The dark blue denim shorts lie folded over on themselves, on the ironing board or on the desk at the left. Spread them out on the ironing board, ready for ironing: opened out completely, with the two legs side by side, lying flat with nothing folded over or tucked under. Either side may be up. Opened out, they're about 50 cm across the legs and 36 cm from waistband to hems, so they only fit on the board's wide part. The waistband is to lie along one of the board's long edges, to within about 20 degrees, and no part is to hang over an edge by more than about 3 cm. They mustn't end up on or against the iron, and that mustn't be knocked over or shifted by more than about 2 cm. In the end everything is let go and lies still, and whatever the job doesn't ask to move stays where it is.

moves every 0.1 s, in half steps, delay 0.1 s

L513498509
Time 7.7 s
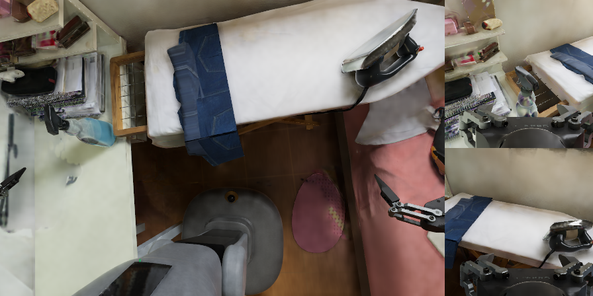C578 R561619256468557575592498540103e557593114 L340621260532559574591503459104e341591117

L523496518498498500500
L557492542496494502488e473476518
L583490560496492504488e454446532
L612490572494494504479
L620490579492490505486
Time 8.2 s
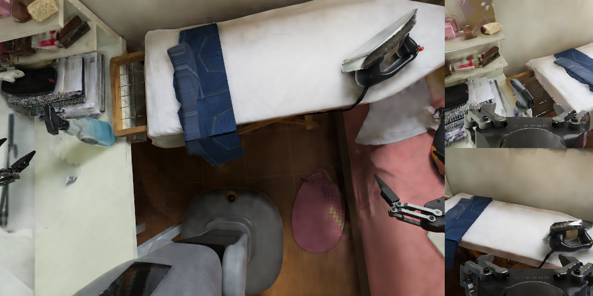C578 R561619256468557575592498540103e557593114 L351619271525561575594503466092e334585124

L630500574490490507480e406406633
L636510568488488507486e407444679
L645526557489486509481e419480725
L650536551487482509487e443502777
L659556536485478509484e482512822
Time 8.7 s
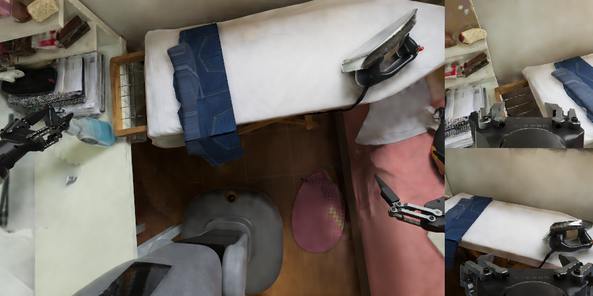C578 R561619256468557575592498540103e557593114 L379619289513567573598505479065e316570163

L664570524483476511490e537514852
L665588506481474511487e599512852
L656594496481474511491e654476817
L632588496485476511488e691406746
L609572506489478511492
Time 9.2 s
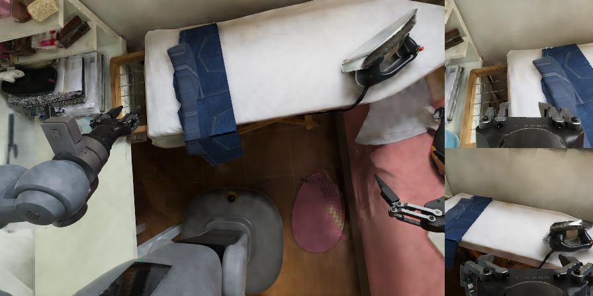C578 R561619256468557575592498540103e557593114 L417638292493576564600509500045e332569235

L585560516493480511490
L585562514495480508493e675460581
L561560509494484506494e636480552
L543554515498490504500
L515542509498494502500
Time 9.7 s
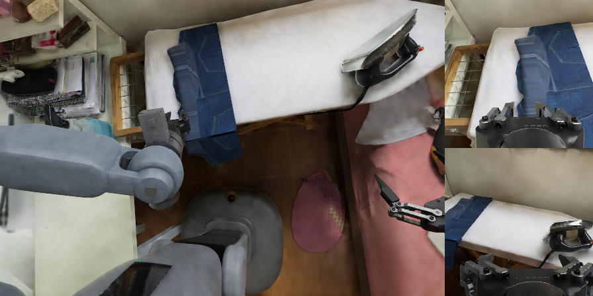C578 R561619256468557575592498540103e557593114 L438654293479580556598516514034e374554262

L504534502e531496506
L498516502e520484502
L498502504
hold
hold
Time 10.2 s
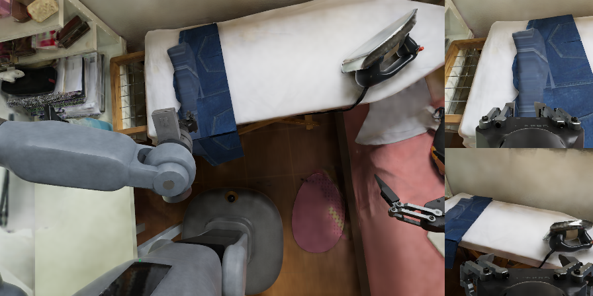C578 R561619256468557575592498540103e557593114 L439660294477580555597517515033e380555264

hold
L496506504
L495512508
L487524517500498502500
L482536523e500512502
L484538521
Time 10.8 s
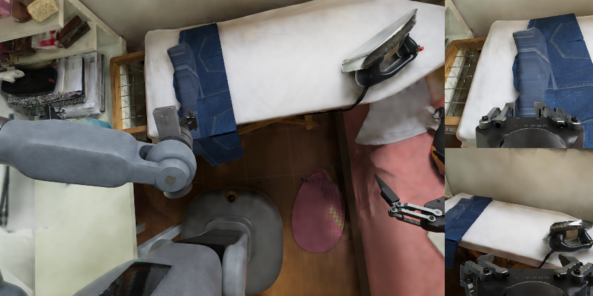C578 R561619256468557575592498540103e557593114 L438663296477580555597517516033e380556264

L487536515
L495530508
L496526502
L500518500
L498516500
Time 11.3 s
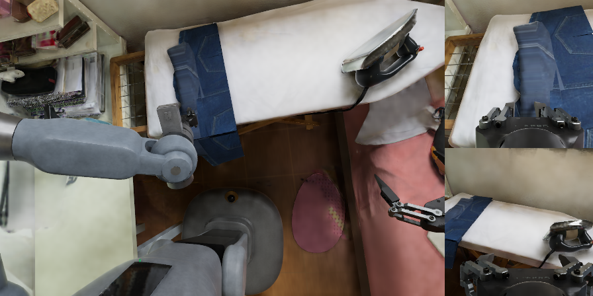C578 R561619256468557575592498540103e557593114 L436670299476580555597518516033e380559265

L498510498500498500467
L498508498500498500467
L500506498498500500478
L502504496498502500491
L502504496500500498491
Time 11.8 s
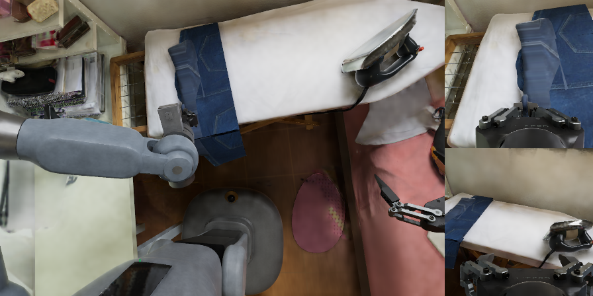C578 R561619256468557575592498540103e557593114 L436671299475580555597518517010e381560265

L502504496500500498491
L502502498
hold
hold
hold
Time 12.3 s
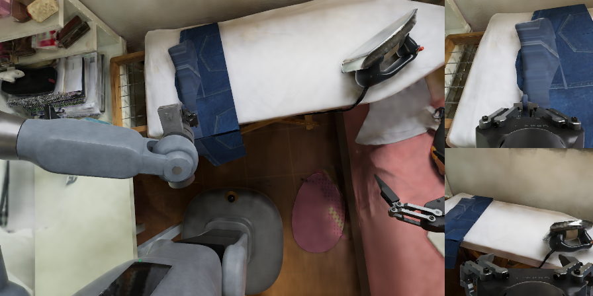C578 R561619256468557575592498540103e557593114 L436672299476580555597517517010e380560265

L498492506500506500491
L499482512500510502491
L494474533500522504491
L494472551502532504491
L486474557502532506491
L490480555502532506491
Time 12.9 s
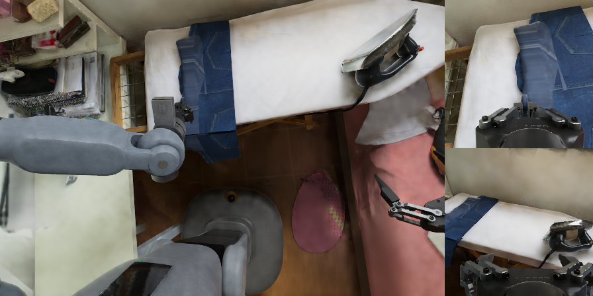C578 R561619256468557575592498540103e557593114 L436668305485580558598519498010e374555263

L492482559504532504491
L493484561504532504491
L495484563504532506491
L497484562504532506491
L499486560506530506491
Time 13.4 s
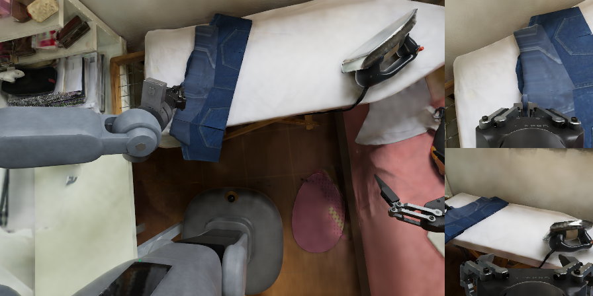C578 R561619256468557575592498540103e557593114 L437666317502580560591523467010e366549258

L496488556506526506491
L495490542504518504491
L494488533504510502491
L496490520
L495492514
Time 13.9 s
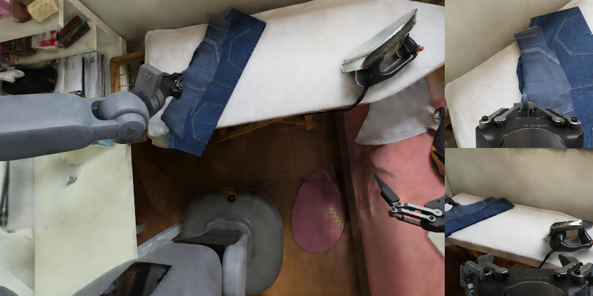C578 R561619256468557575592498540103e557593114 L438665325511579560583526451010e364546257

L495492510
L495492510
L495492510
L495492510
L497492508
L498494506
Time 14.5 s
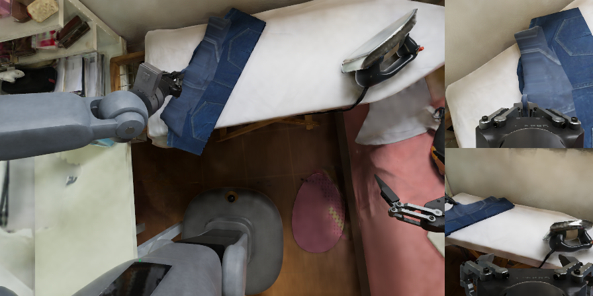C578 R561619256468557575592498540103e557593114 L438665326511579561583526451010e364546257

L498498504
hold
hold
hold
hold
L505500512500506500491
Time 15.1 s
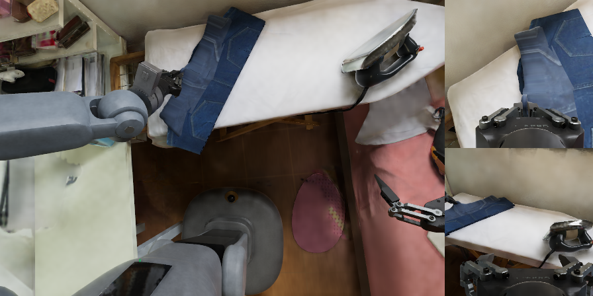C578 R561619256468557575592498540103e557593114 L437664327511578561583526451009e364545257

L510500521500514502491
L515498539502524504491
L522498552502532504491
L523500562502534504491
L521498565504534504491
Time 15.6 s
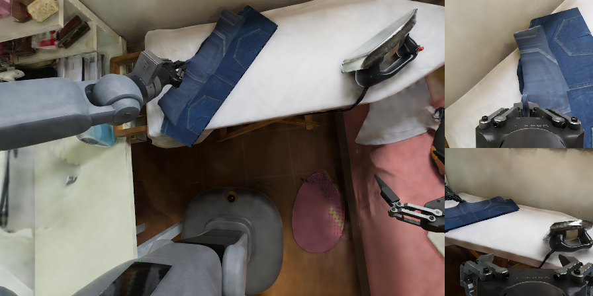C578 R561619256468557575592498540103e557593114 L442664335522578559571528435009e366545257

L525500564504534504491
L527502564504534504491
L533500566504534502491e525528516
L533500566504534502491e525536518
L537498563504532502491
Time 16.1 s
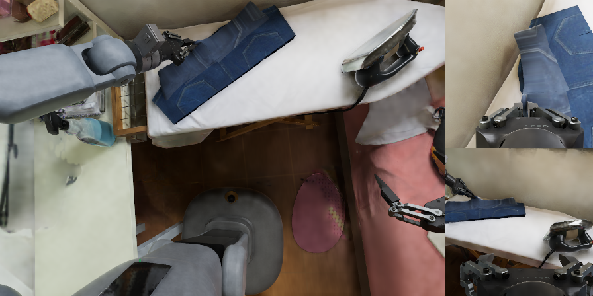C578 R561619256468557575592498540103e557593114 L450665350539577551544533417009e372548260

L541494563504534502491
L543494561506534502491
L539496563506532502491e548562520
L534498554504528502491e541566517
L530494548504522500491
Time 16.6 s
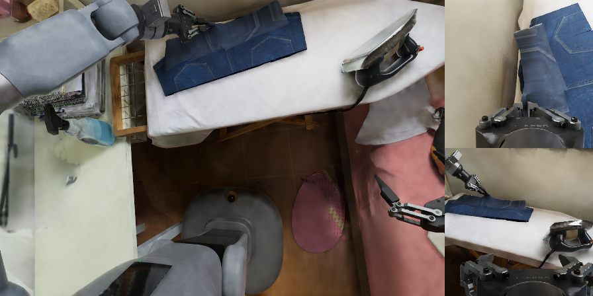C578 R561619256468557575592498540103e557593114 L462664363552576538515536408009e383558265

L518482523504510498491
L506472500
L506448469
L512428449
L521420430496502500491e440434476
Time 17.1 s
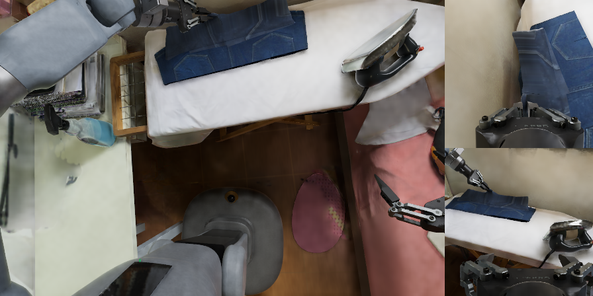C578 R561619256468557575592498540103e557593114 L464656364555575537509538408009e383558265

L524426418494504498491e438444473
L527438408496504496491
L527446402
L528460388494502498491
L527470386494502498491
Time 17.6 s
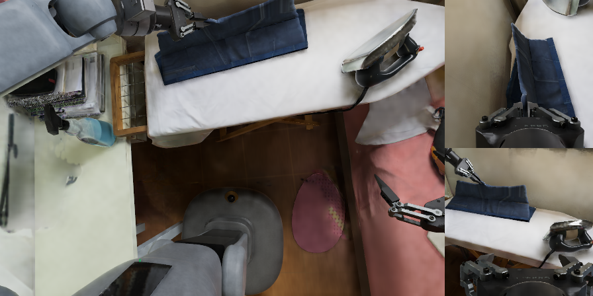C578 R561619256468557575592498540103e557593114 L467639346555576536510537408010e370543258

L525488384494502500491
L525502382e456494477
L523518382496502498491e459510483
L523532382494502498491
L523550386492502501491
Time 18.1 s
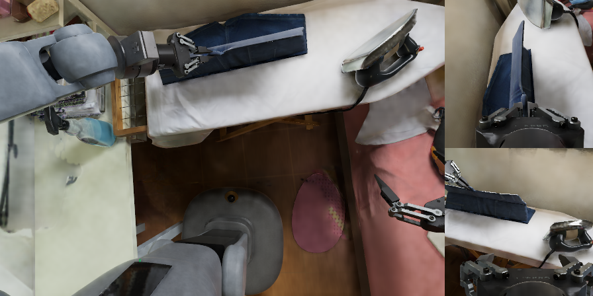C578 R561619256468557575592498540103e557593114 L471638320554576535511535407010e360539252

L522558394
L517570406494502498491
L512578417494500498491
L509578437
L508574447
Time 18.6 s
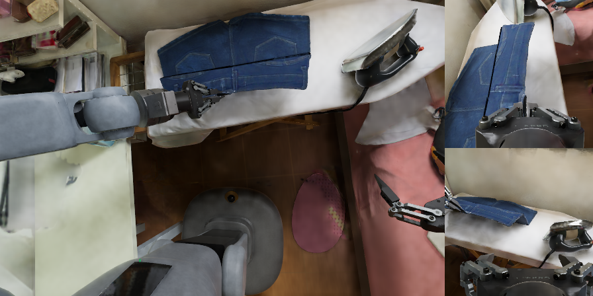C578 R561619256468557575592498540103e557593114 L474653300555576534513533406010e359545254

L507564459
L505558463
L506548469
L506542473
L504532480e500530506
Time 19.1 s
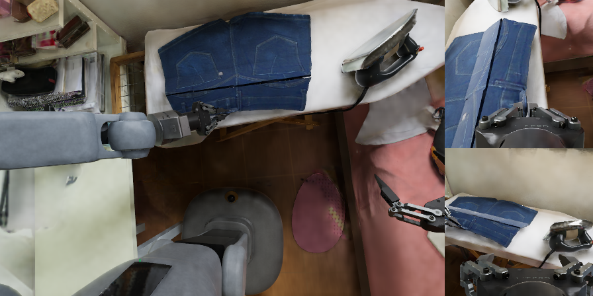C578 R561619256468557575592498540103e557593114 L475668293555577533512532406010e361553257

L503526484e498528504
L503512492
L504504496
L502500496
L502500496
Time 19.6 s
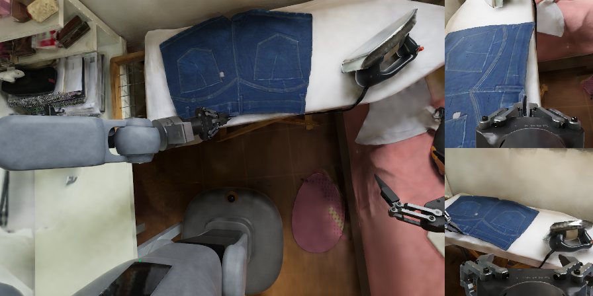C578 R561619256468557575592498540103e557593114 L476672290555577533512532406010e361558258

L502500496
L502500496
L502500498
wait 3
L501502492498498500491
L501502486
L501502484500496500491
L501504484500494500491
L501504488
L500502494
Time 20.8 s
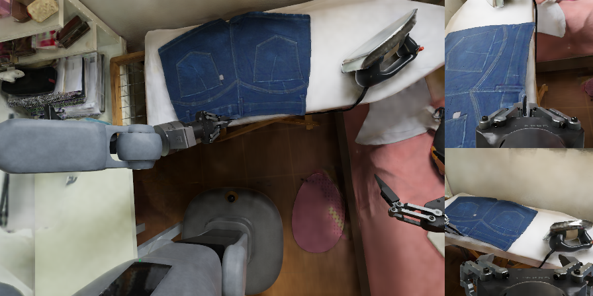C578 R561619256468557575592498540103e557593114 L476672288554577534515531406010e361559258

hold
hold
L500500498500500500525
L500500498500500500525
L500500498500500502520
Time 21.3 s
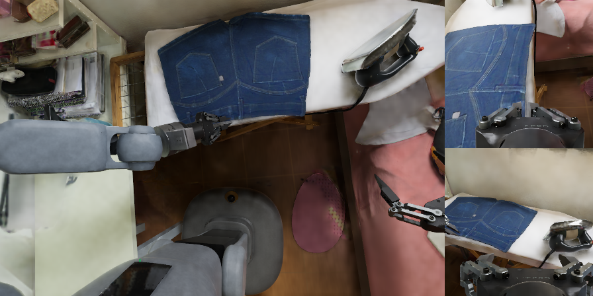C578 R561619256468557575592498540103e557593114 L476672287554577534515531406020e361559258

L498500502500500502507
L500500502
hold
hold
hold
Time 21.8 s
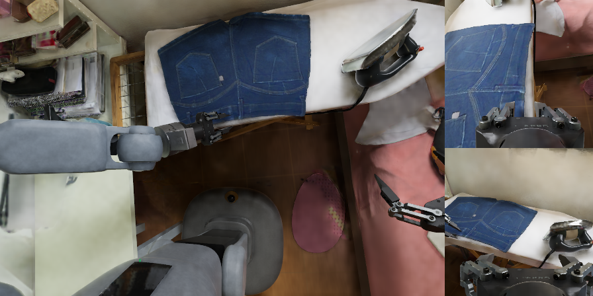C578 R561619256468557575592498540103e557593114 L476672287553577534515531406033e361558258

L496490498
L494478496
L487452491
L483432487
L475414486500500498509
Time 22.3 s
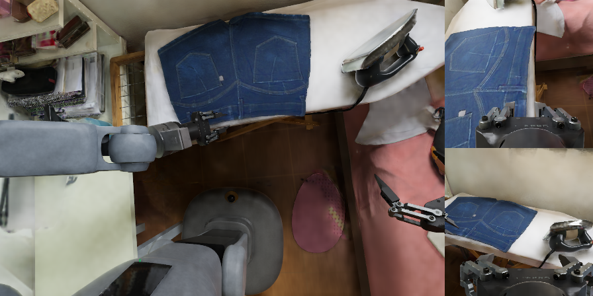C578 R561619256468557575592498540103e557593114 L474666287553578534515531406033e358554256

L467408484500500498509
L461408485500502500517
L461414485500502500513
L467430490502500500515
L475444490500500500509e477450456
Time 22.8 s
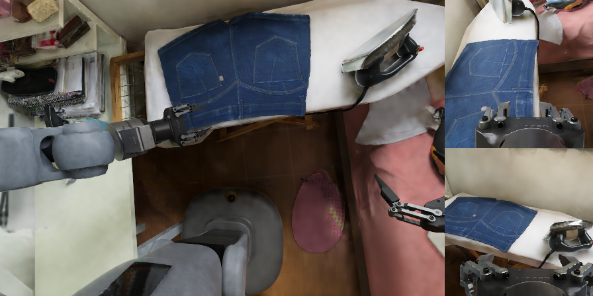C578 R561619256468557575592498540103e557593114 L464644284553577534515531406052e345541243

L483464491500500500508e494454468
L488476499
L492492495
L498498496
L498502498
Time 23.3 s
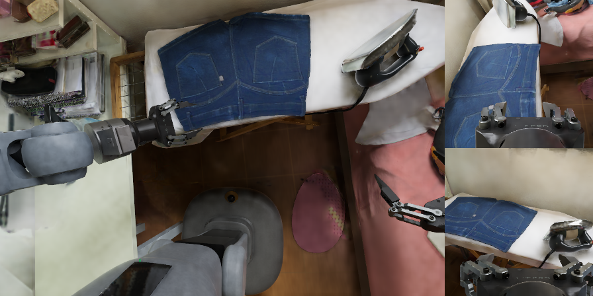C578 R561619256468557575592498540103e557593114 L461637283553577535515532406061e342534237

hold
hold
hold
hold
hold
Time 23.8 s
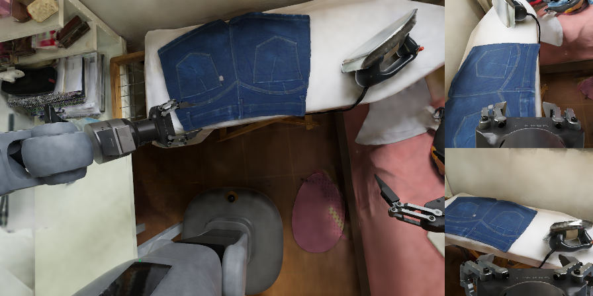C578 R561619256468557575592498540103e557593114 L461637283553577535515531406061e342534237

hold
hold
hold
hold
hold
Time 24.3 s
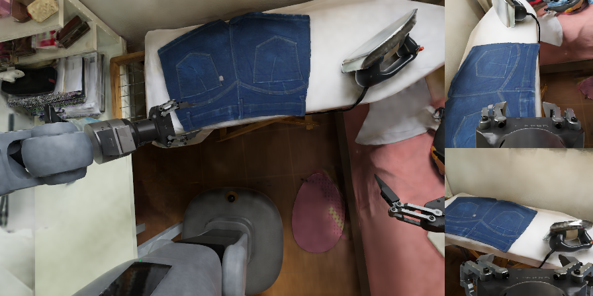C578 R561619256468557575592498540103e557593114 L461637283553577535515531406061e342534237

hold
hold
hold
hold
hold
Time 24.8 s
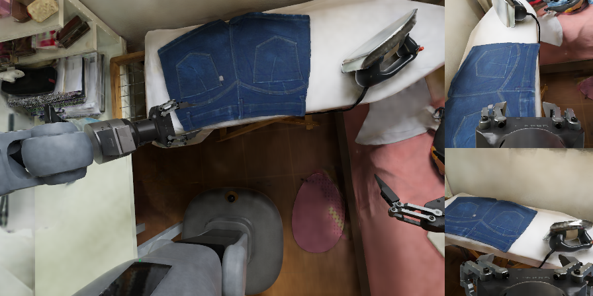C578 R561619256468557575592498540103e557593114 L461637283553577535515531406061e342534237

done
